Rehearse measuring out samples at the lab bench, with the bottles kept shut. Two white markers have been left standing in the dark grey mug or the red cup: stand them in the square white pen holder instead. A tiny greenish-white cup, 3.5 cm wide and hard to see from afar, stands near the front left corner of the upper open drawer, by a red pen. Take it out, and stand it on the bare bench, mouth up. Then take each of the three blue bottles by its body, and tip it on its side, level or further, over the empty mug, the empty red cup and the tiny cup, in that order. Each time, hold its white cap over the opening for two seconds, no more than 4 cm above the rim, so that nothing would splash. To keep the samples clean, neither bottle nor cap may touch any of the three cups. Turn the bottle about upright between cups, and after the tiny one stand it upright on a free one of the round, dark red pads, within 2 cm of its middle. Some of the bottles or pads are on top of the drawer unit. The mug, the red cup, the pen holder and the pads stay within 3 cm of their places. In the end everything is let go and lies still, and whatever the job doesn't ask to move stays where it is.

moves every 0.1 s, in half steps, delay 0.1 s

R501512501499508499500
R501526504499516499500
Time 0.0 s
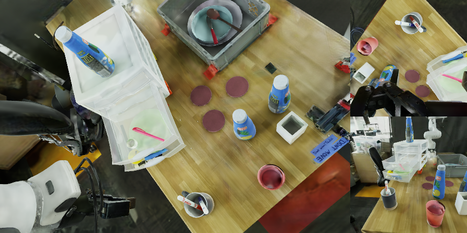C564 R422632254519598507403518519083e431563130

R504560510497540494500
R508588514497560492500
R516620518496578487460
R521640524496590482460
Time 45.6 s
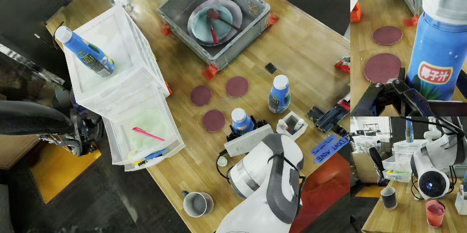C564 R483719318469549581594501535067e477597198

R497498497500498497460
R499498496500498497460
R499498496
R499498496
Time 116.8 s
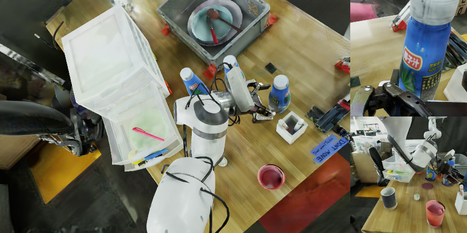C564 R516715333584549522526499403083e455617219

R534528531503496497500
R520518528503494497500
R510512524503494497500
R507506521503494497500
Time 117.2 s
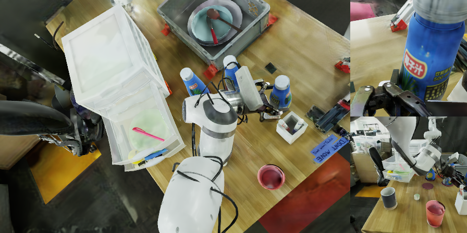C564 R521719335584549522526499403083e457622220

R507504518503494497500
R506504517503494497500
R506504517503496497500
R506504514501496496460
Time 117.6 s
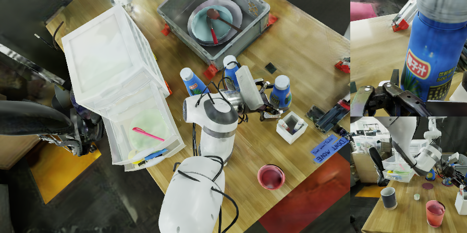C564 R521719336584549523527500404083e457623220

R503502511501498496460
R500502508500498497460
R499498504501498499460
R496498501500500500460
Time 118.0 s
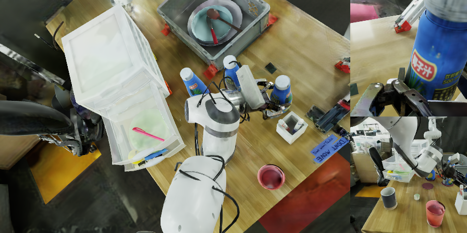C564 R522720337584548524528500404068e457624221

R499498499500500500460
R499498499500500500460
hold
hold
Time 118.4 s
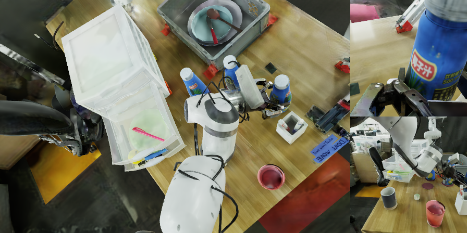C564 R522720338584548525528500404067e457624221

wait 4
R500484497
R500468497
R489440489500502500490
R477418480
R445404451499508501490
R414402422496514501490
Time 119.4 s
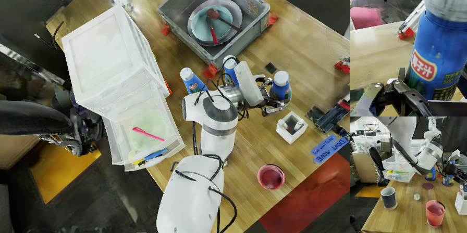C564 R521713339584547526529501404067e456620220

R384404390494520503490
R361408367496524501490
R353418345497526503490
R351426329497528503490
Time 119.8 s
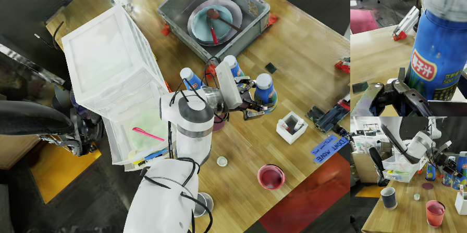C564 R506701331586547520522501402067e449606216

R357438318499530501490
R361444313499530501490
R366452312499528501490
R367454313499526499490
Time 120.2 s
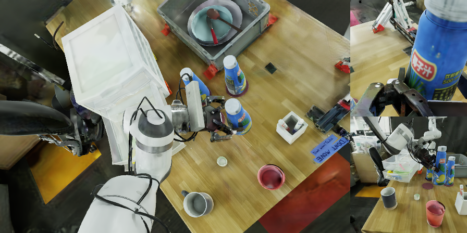C564 R482693307587548506507500400067e439590206

R383458329499524499490
R397460343499522499490
R425466377500516500490
R448472405500512500490
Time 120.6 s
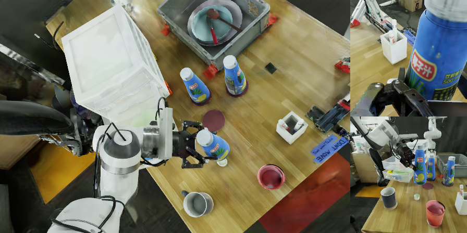C564 R465689287588548497497499400067e434582199

R475476435501508499490
R489482455501508499490
R494484466
R493486473
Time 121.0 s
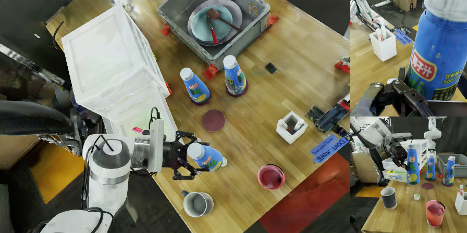C564 R462688282588548496495500400067e432580196

R493486476
R494486477
R493486482
R494488486
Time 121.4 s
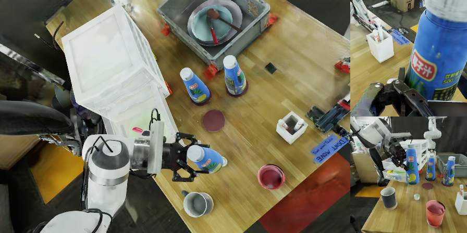C564 R462687280588548494493500400067e432579195

R497494492
hold
R503502500
R504504501
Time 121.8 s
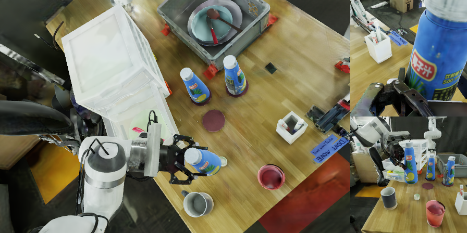C564 R461686279588548494493500400067e432578194

R503504503
R501504504
R499504504
R497504506
